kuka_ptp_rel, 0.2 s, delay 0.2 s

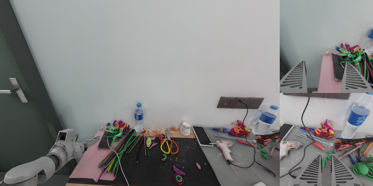R joints -71 -62 45 -82 13 -52 63, 440 -684 112, 60 7 -80, 11 -99 0, 30. L joints 82 11 -22 -145 -16 53 -13, 500 320 96, 88 -8 -47, -9 -100 0, 119. Base. Camera 42 27 615, 89 0 -46, 0 -100 0

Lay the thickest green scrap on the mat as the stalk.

R: PTP_REL {A1 0.76, A2 -2.59, A3 -3.35, A4 -0.44, A5 1.91, A6 -4.23, A7 -2.34}
R: GRIP(30.2)
L: GRIP(118.5)
